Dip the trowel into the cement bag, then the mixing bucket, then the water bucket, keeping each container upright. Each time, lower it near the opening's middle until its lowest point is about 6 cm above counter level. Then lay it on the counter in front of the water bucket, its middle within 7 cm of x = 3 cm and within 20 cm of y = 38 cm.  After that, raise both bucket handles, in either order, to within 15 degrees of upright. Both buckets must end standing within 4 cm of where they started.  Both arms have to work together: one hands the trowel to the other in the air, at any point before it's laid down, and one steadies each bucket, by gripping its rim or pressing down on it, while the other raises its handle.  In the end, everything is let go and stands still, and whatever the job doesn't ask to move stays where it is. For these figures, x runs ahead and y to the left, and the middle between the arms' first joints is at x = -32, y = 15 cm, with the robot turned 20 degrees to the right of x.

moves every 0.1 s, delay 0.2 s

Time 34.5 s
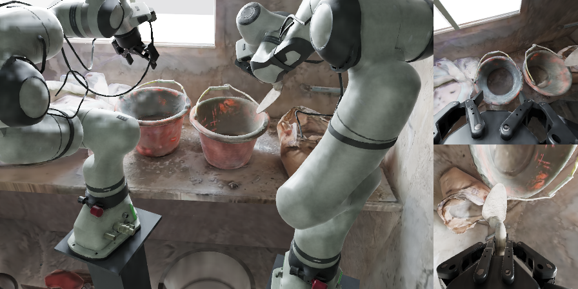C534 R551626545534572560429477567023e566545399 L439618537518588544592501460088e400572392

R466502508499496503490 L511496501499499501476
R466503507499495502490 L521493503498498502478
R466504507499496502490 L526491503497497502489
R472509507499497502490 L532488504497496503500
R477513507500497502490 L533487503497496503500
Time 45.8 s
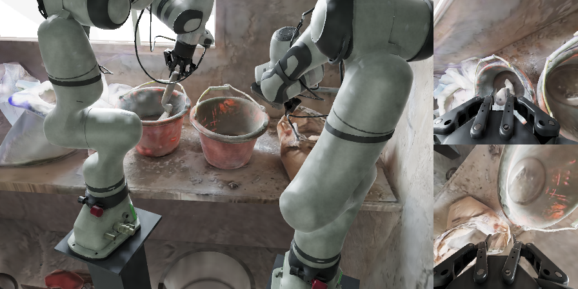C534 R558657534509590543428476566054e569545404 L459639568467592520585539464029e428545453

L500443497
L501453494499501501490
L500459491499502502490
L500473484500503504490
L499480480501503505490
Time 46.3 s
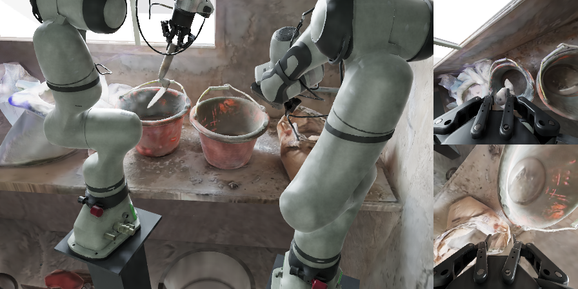C534 R558657534509590543428476566054e569545404 L459612567465591521584540463029e428545445

L498495474503504507490
L498503470504505508490
L498510467504506509490
L499511467504506508490
L498511467504506508490
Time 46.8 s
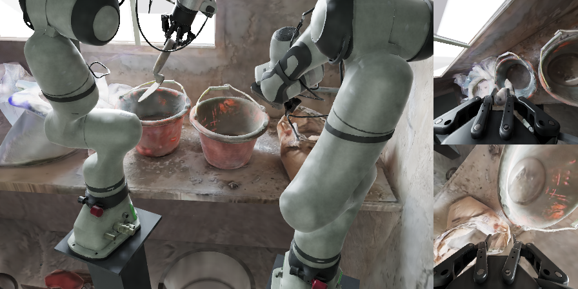C534 R558657534509590543428476566054e569545404 L459609553456585528575552459029e426547433

L497512467504506509490
L497511467504506509490
L498511468504506509490
L497510468504506508490
L497511467505506509490
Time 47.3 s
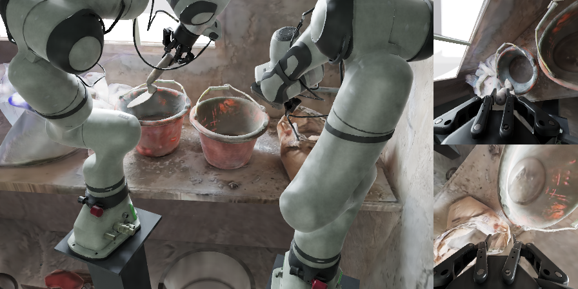C534 R558657534509590543428476566054e569545404 L458615537447575539560566455029e422552416

L497511466504506509490
L498510466504506509490
L498510467504505508490
L498510466504505508490
L497512466504506509490
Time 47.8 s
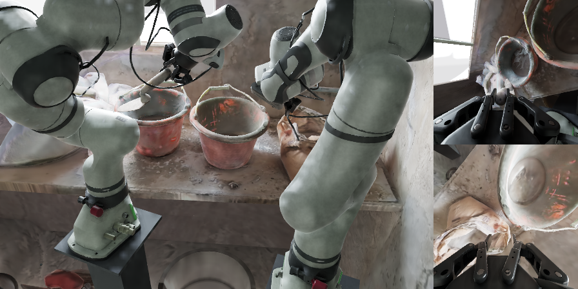C534 R558657534509590543428476566054e569545404 L458620520440563550544578455029e415559403

L498511466504506509490
L497513469503505508490
L498514471503504508490
L498518476503504507490
L499520478503504506490
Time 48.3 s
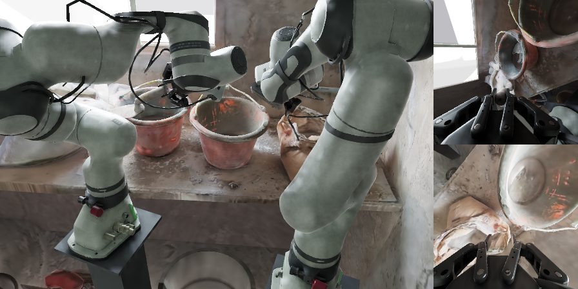C534 R558657534509590543428476566054e569545404 L458627504437549560526586457029e406566397

L499524483502503504490
L499526486501502504490
L500531491500501503490
L501533495501501502490
L501534497501501502490
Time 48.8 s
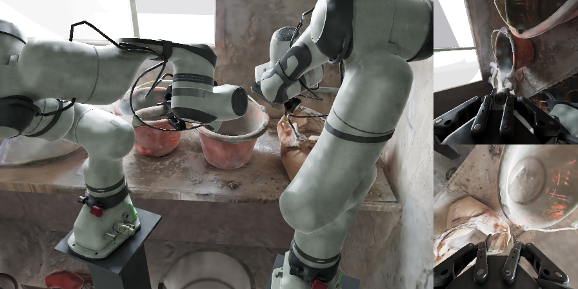C534 R558657534509590543428476566054e569545404 L458640495437542565517590459029e406565397

L501535498
L502535497500501502490
L501535498
L501535497501501502490
L501534498e537490516
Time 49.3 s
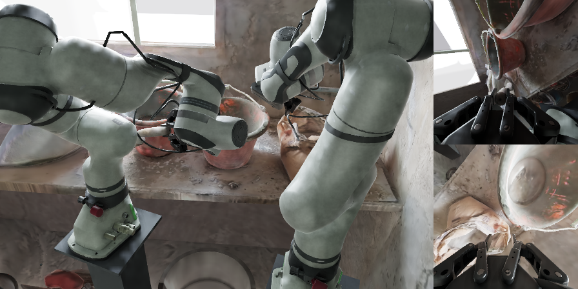C534 R558657534509590543428476566054e569545404 L458658494437540567513590459029e418560402

L501534498e540492517
L502534498501500502490
L502533499
L502533499502501502490
L501531500
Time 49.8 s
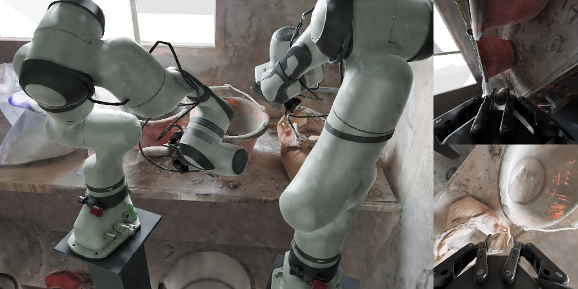C534 R558657534509590543428476566054e569545404 L459676493437537568511591460029e435559407

L500526500
L500516501
L500512501499500502490
L499512501
L499513502
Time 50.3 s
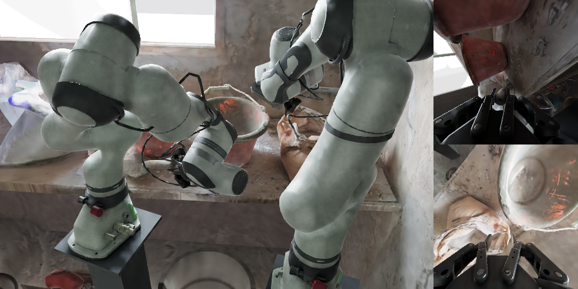C534 R558657534509590543428476566054e569545404 L460688493438537569509591460029e449566403

L500510502499500501490
L499507500497501502490
L499506500495501503490
L498506500495501503490
L498506501495501503490
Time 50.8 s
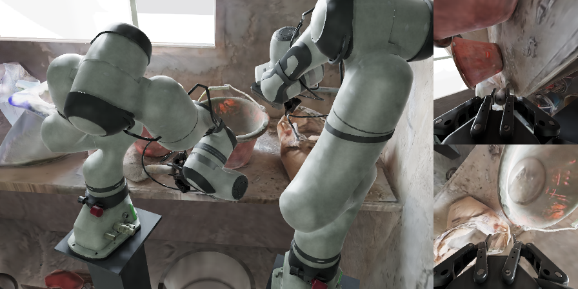C534 R558657534509590543428476566054e569545404 L460693494438538568506590456029e453569402

L498504501497501502490
L499502500498500502490
L499502500497500501490
hold
hold
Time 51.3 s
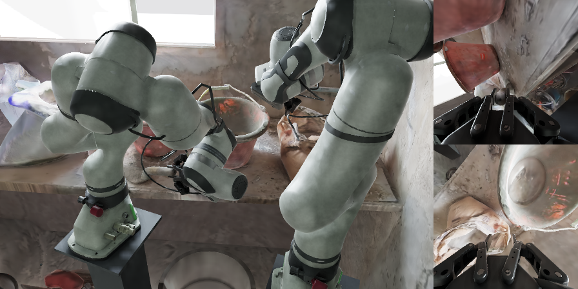C534 R558657534509590543428476566054e569545404 L460696494437540567502587450029e455569404

hold
hold
hold
hold
hold
hold
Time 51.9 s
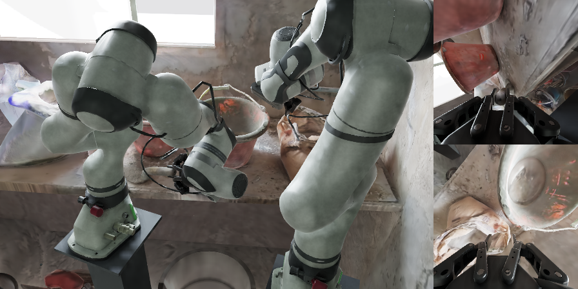C534 R558657534509590543428476566054e569545404 L460696494437540567502586450029e455568404

hold
L500500499500500500528
L501500499500500500528
L501499499500500500528
L502498500501501501520
L506495495502500500511
